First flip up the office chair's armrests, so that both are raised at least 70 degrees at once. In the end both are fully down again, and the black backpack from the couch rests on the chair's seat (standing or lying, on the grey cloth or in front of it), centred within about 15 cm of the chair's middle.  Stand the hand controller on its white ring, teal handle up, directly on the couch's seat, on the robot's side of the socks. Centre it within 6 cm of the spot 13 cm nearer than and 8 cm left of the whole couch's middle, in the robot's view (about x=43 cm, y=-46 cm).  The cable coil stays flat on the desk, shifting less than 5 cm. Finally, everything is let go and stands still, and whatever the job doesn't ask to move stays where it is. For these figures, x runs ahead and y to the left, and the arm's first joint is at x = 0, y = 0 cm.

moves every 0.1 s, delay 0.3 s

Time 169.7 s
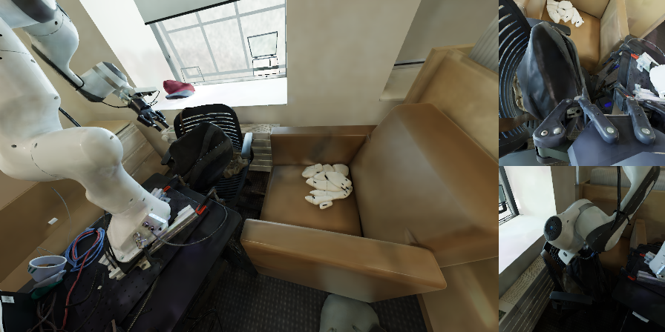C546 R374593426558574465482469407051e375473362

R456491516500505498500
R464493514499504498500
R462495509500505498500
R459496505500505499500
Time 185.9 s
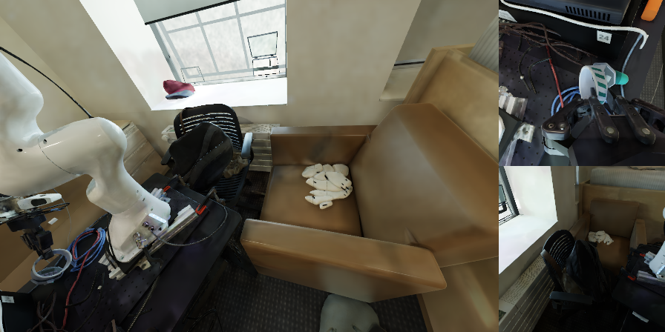C546 R301620288508582444402517511024e355466330

hold
hold
hold
hold
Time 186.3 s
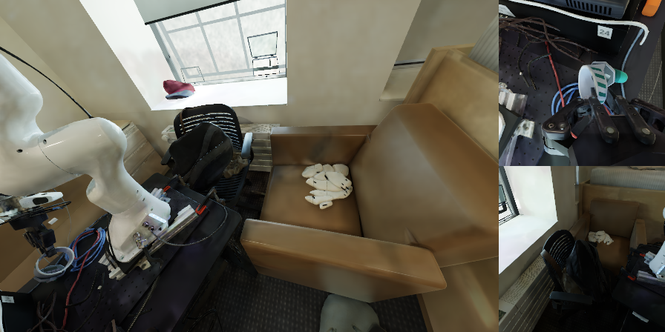C546 R301621289507584446402516511023e356466329

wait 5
R500500498499500500528
R500500498499500500528
R500500498499500500528
R498499499499500500521
R496498500500500501513
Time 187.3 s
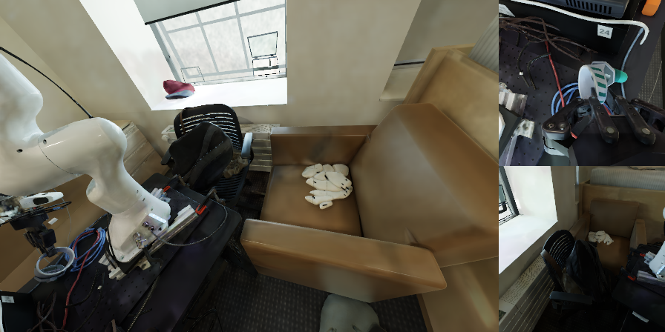C546 R301621289507584446402516511027e355466329

R496498501
R496498501
R496498501
R496498500
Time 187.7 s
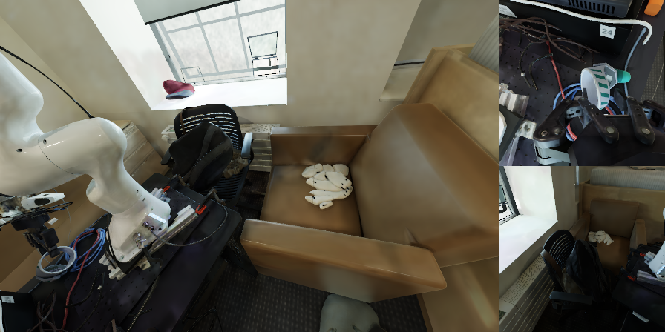C546 R302621289508583445402517511051e355466330

R497498500
hold
hold
hold
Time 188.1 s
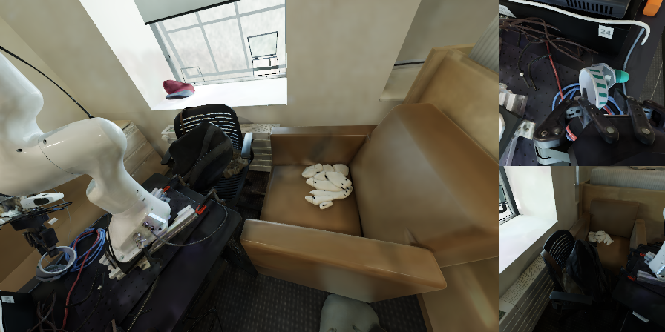C546 R301621289507583445402516511052e355466330

hold
hold
hold
hold
hold
